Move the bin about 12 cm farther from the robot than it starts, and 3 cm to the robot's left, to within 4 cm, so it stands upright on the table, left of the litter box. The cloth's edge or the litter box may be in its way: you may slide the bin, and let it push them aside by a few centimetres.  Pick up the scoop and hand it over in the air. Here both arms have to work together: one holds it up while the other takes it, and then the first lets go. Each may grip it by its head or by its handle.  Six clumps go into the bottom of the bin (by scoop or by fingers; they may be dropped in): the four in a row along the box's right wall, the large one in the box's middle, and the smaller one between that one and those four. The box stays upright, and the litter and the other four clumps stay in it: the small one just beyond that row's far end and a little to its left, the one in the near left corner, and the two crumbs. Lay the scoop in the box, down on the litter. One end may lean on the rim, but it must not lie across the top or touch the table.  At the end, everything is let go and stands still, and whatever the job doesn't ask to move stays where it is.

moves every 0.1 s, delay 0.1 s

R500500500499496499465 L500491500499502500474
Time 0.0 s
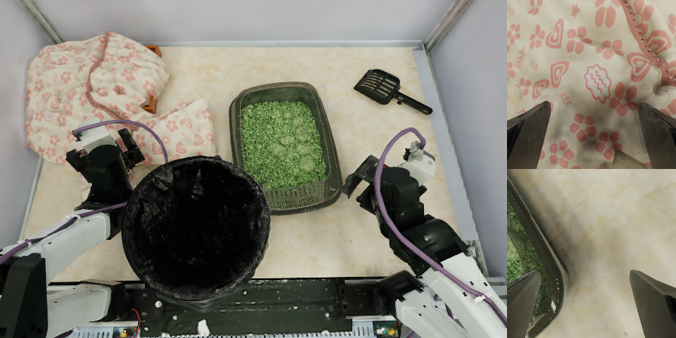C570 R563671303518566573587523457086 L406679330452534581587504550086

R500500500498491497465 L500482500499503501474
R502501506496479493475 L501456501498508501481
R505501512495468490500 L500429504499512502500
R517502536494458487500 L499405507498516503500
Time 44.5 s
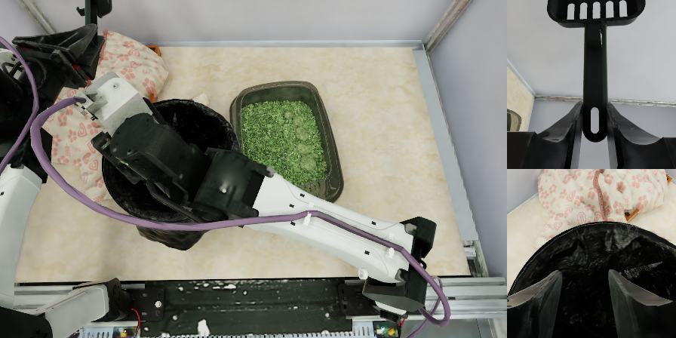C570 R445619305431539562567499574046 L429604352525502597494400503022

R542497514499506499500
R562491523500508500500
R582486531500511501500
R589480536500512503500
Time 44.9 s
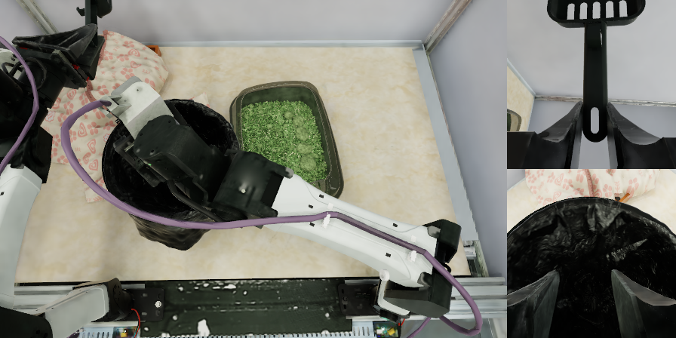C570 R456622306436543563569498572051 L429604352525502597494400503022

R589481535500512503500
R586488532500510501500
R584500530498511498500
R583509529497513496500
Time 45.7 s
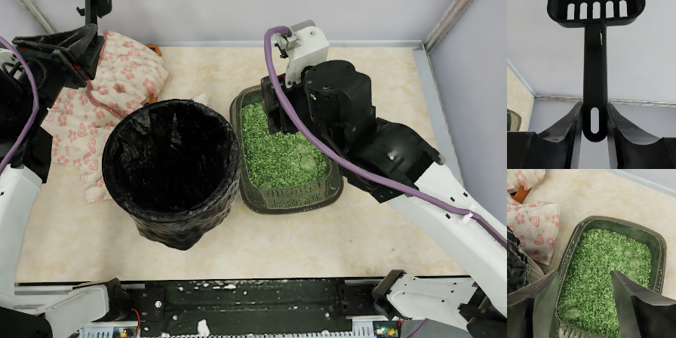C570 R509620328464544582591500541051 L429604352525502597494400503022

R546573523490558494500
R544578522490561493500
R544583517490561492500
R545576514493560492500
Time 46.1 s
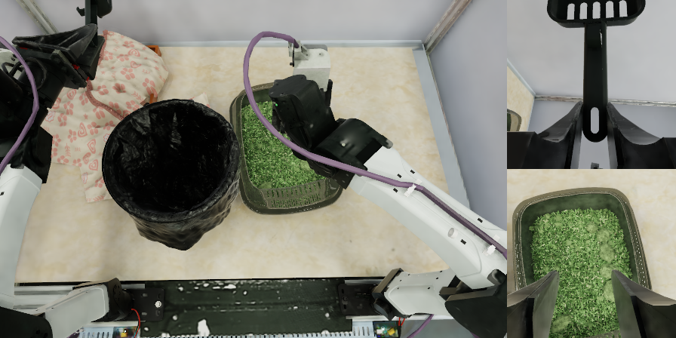C570 R519642335508555583600495493051 L429604352525502597494400503022

R538562509498547493500
R534554505501534494500
R529538499502521495500
R524527499502514495500
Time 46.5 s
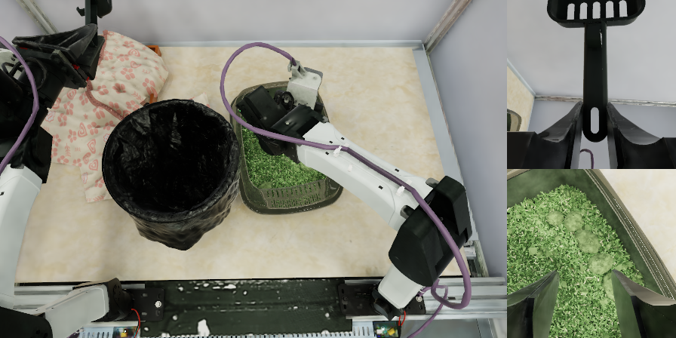C570 R525664339542559569589491455051 L429604352525502597494400503022

R519518500501509494500
R515513502501507494500
R515511502500506493500
R515510501500505493500
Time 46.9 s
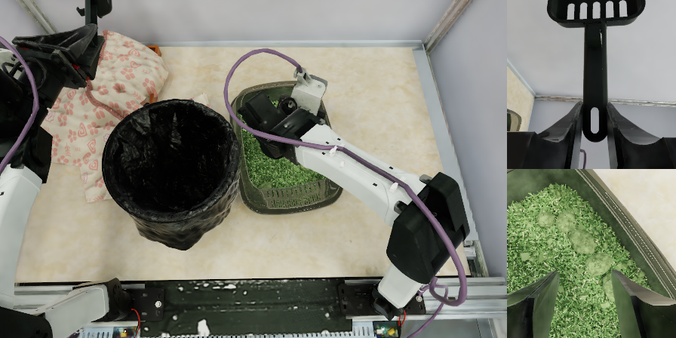C570 R526666339543558569587493451051 L429604352525502597494400503022

R516510501499505493500
R516510500499504493500
R514509500499504493500
R510506499499503495500
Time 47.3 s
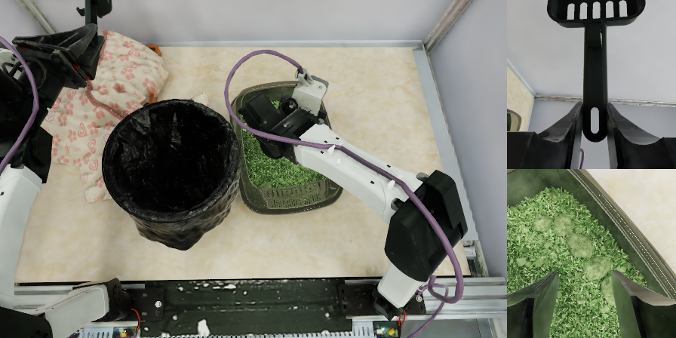C570 R528668339547557568586491449051 L429604352525502597494400503022

R505502499499501497500
R503499498
R501497498
R501497499
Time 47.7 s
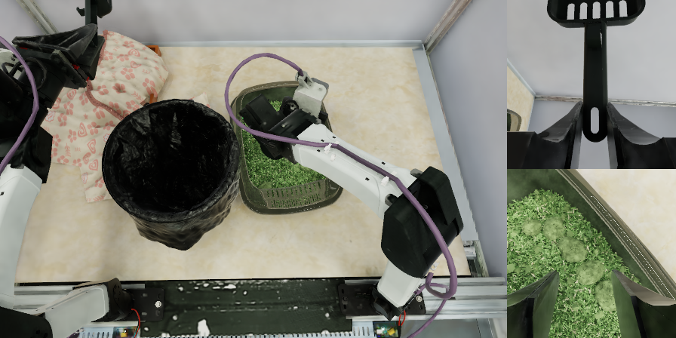C570 R529669339550555567584488447051 L429604352525502597494400503022

R500497499
R500497500
R499497500
R499497500
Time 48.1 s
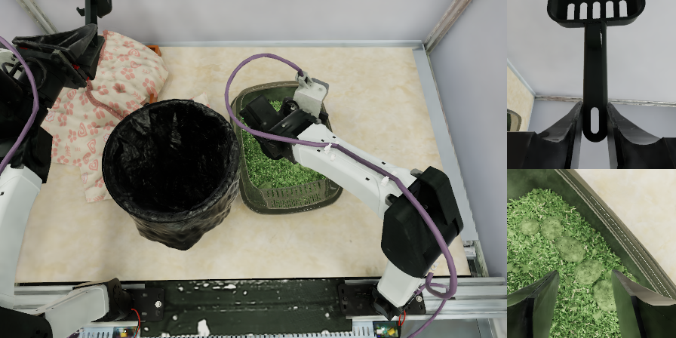C570 R530669339550555566584487447051 L429604352525502597494400503022

R499497500
R499497500
R499497500
R499505501501498500500
R500512501502497499500
R503526500502496498500
R504535502504495497500
R503536505505496499500
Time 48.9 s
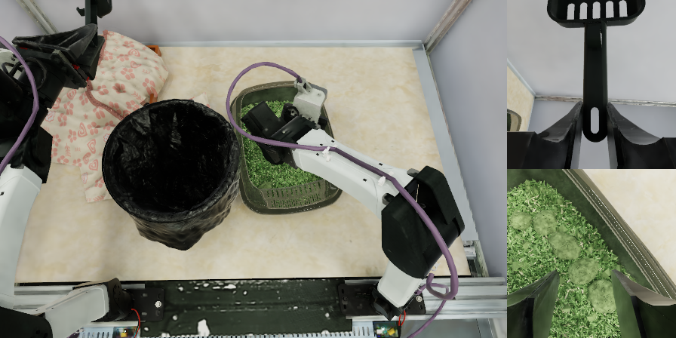C570 R531675337550555567585483450051 L429604352525502597494400503022

R503534508506497501500
R501529510507499502500
R501530509506500502500
R500527506504500502500
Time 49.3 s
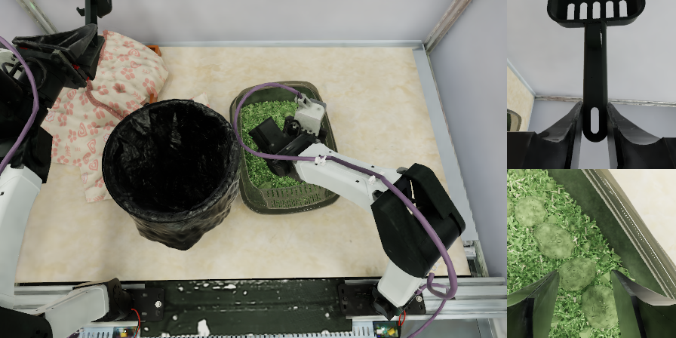C570 R534685337549554569586483452051 L429604352525502597494400503022

R500527504
R500520503
R499515502
R499512501
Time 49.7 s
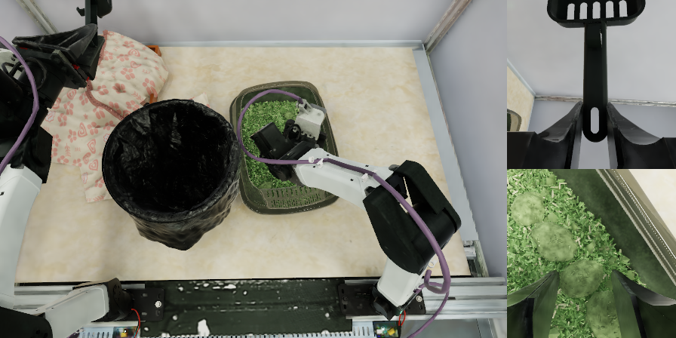C570 R534689338548553570586486451051 L429604352525502597494400503022

R500511501
R501512500500500499460
R501512499499500498460
R501511499499500498460
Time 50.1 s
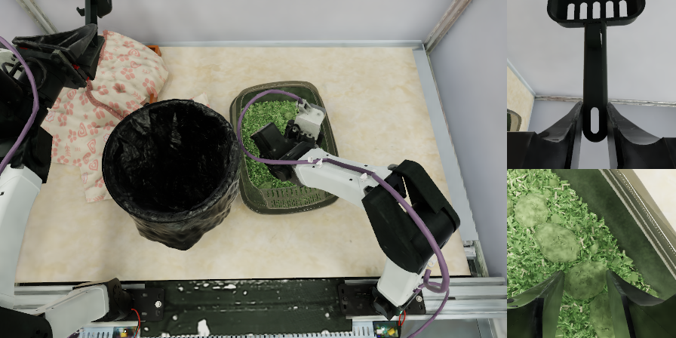C570 R534689339548551571586487451035 L429604352525502597494400503022

R499515496497499500471
R499514495496499500473
R499514495496498500473
R499514494495498501473
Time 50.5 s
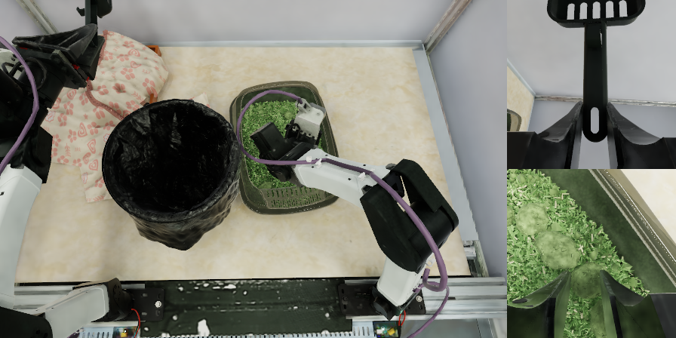C570 R534689340549549572586487450028 L429604352525502597494400503022

R499514494495498501490
R498514494495499501490
R498514494495499501490
R498514494495499501490
R498514494495499501490
R498514494495499501490
R498514494495499501490
R498514494495499501490
R499514494495499501490
R498514494495499501490
R498514494495499501490
R498514494495498501490
R498514494495499501490
R498508494495499501529
R498503493495499501529
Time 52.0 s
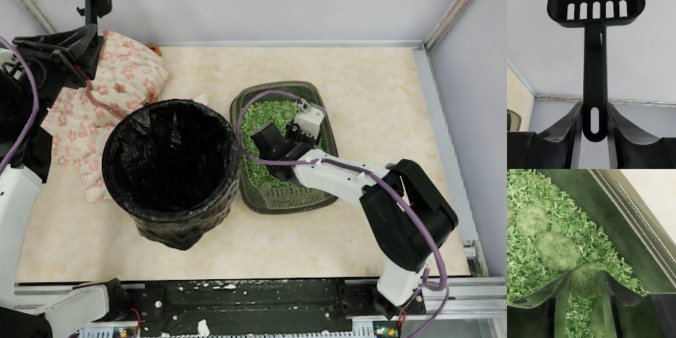C570 R534689340550548572586487450028 L429604352525502597494400503022

R498503494495499501527
R499499495496499502500
R498487498
R495477499
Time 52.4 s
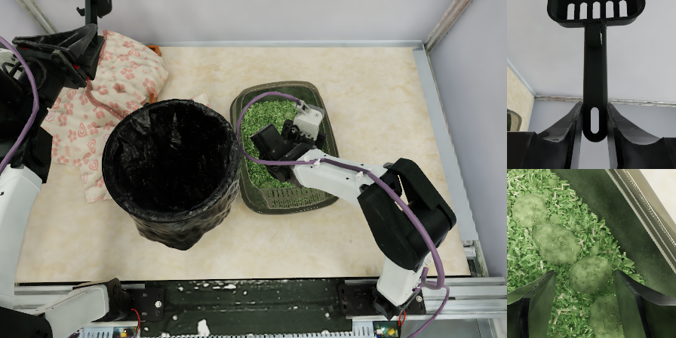C570 R534691339549550571586485452055 L429604352525502597494400503022

R494470500
R493464502
R495466503502501503500
R494470504504501504500
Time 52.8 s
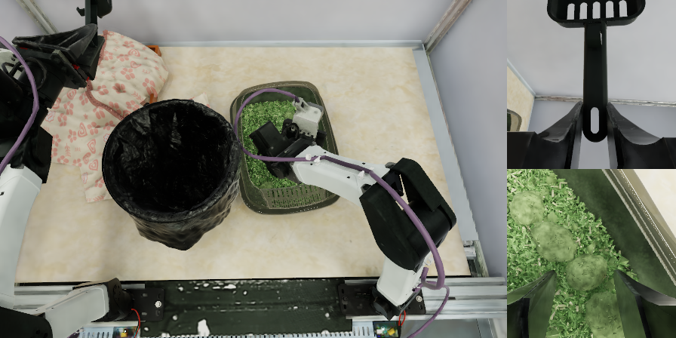C570 R534689338550553569586481453055 L429604352525502597494400503022

R495473503504501504500
R494474504505501504500
R494474505505501505500
R494474505505501505500
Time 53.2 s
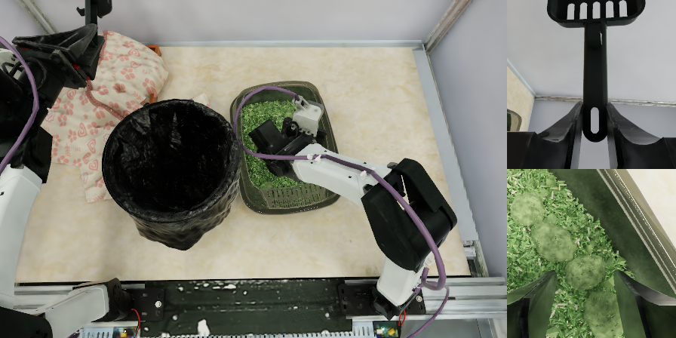C570 R534688338550553568586480452055 L429604352525502597494400503022

R494476505505500504500
R496482503504500503500
R498493501
hold
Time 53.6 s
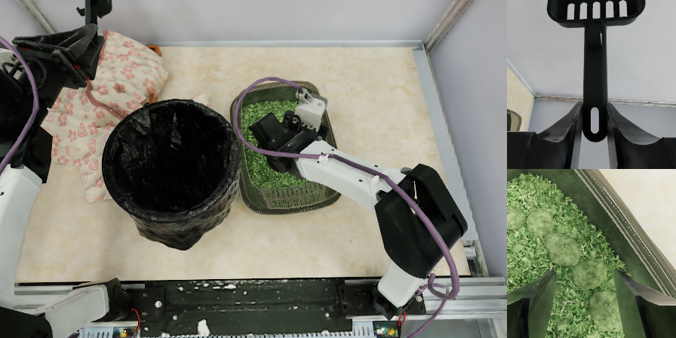C570 R533681339548552570586486451055 L429604352525502597494400503022

R500504499
R500504499
R500504499
R500504499
R500504499
R500504499
R500504500
R501504500
R501504500
R501504500
R501503500
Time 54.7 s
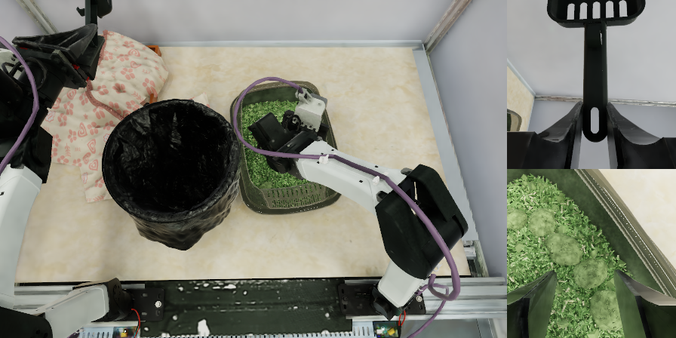C570 R533681339548552570586486451055 L429604352525502597494400503022

hold
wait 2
R499495495499502501494
R499490489498504502494
R497482479495515506500
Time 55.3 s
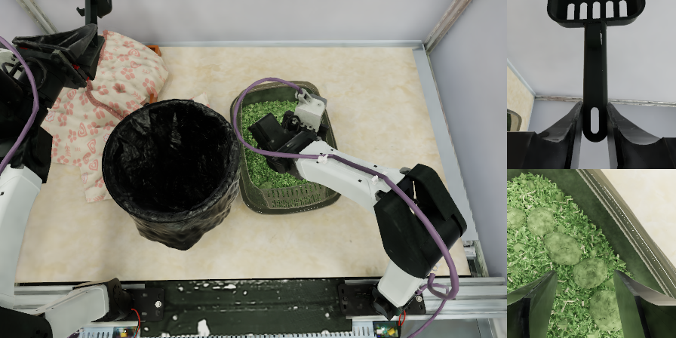C570 R533682339549553570586485451052 L429604352525502597494400503022

R494473472492524511500
R495476471489534515500
R503488464483540517500
R510501459479538515500
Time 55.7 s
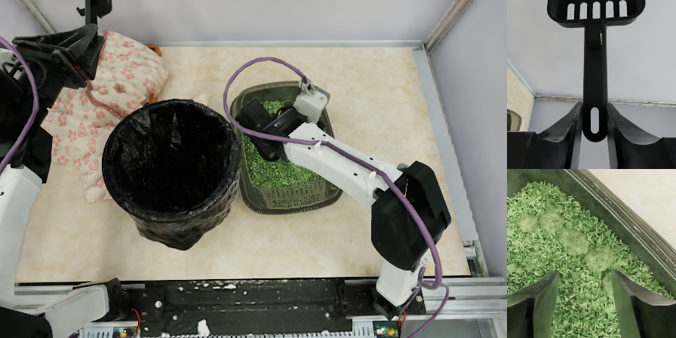C570 R528673338554559560576495436050 L429604352525502597494400503022

R514504458478536513500
R515501463481529510500
R512497470485523508500
R508497475489515505500
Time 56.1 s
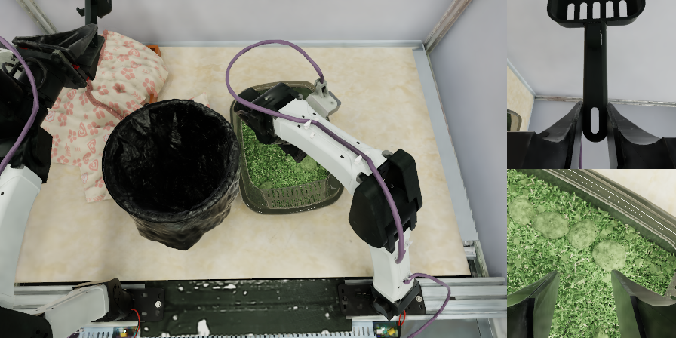C570 R529674332560573534556493417050 L429604352525502597494400503022

R506498480491510503500
R505499484493507502500
R504498488494505502500
R504498489494504502500
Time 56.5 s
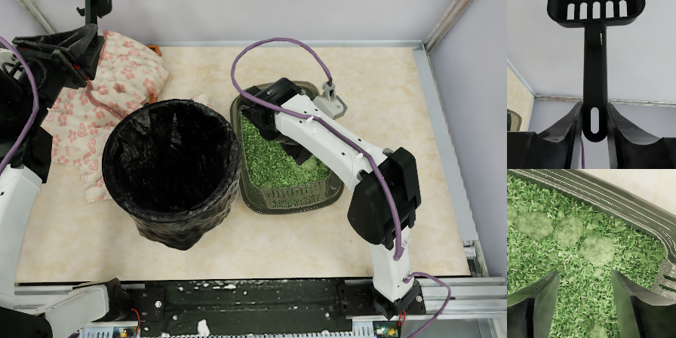C570 R530674329560575527549491413050 L429604352525502597494400503022

R504498491495503501500
R503498493496502501500
R503499496
R502499499
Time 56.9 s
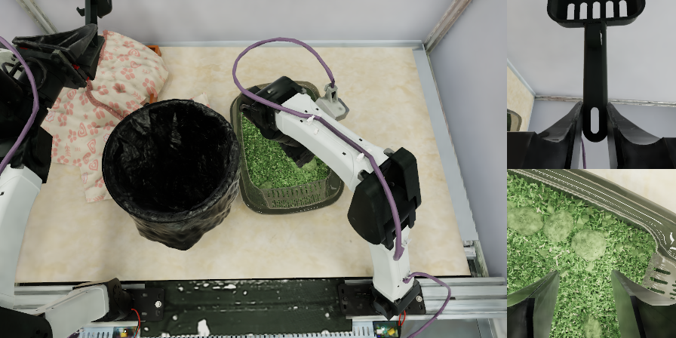C570 R530673327560577522547488413050 L429604352525502597494400503022

hold
hold
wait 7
R505506505499499502506
R511513509498499505506
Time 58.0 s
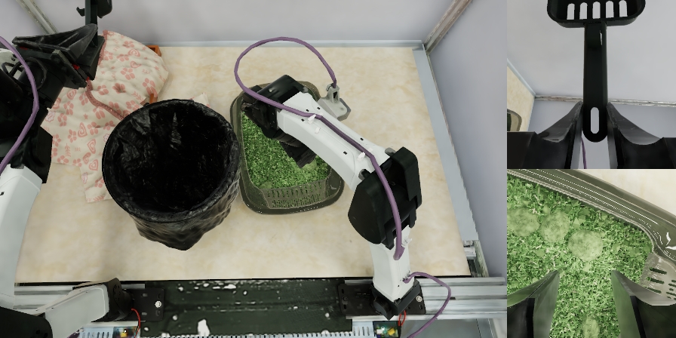C570 R531673326560577520547487412051 L429604352525502597494400503022

R514527508497499506505
R514539502497499506500
R506540497499498506500
R498536496502497506500
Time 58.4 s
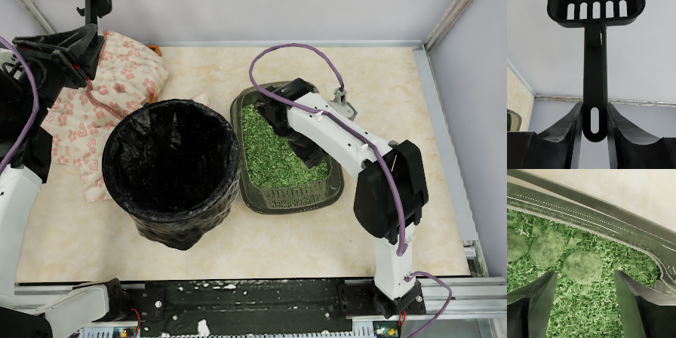C570 R537683328559579515545483412056 L429604352525502597494400503022

R496526497503497505500
R498520497503498504500
R499510498503498502500
R500504498502498502500
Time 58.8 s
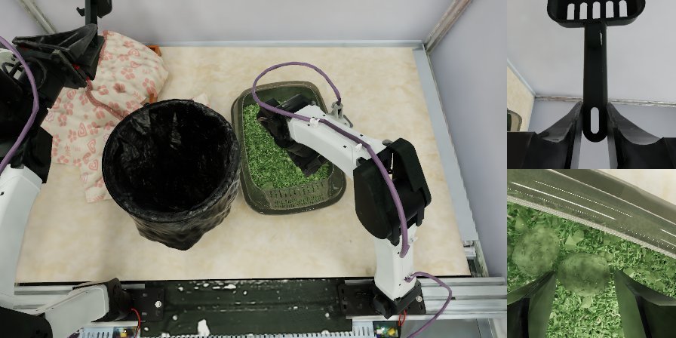C570 R536692327556581517546486413055 L429604352525502597494400503022

R500503498
R501503497
R501503497
R501503497
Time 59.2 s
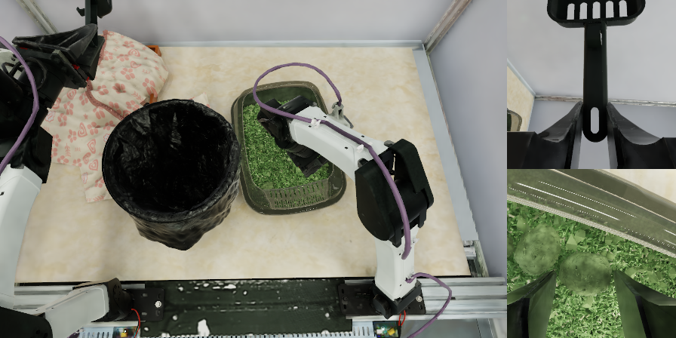C570 R536692327555581517547487413055 L429604352525502597494400503022

R501503497
R501503497
R501502497
R502502497
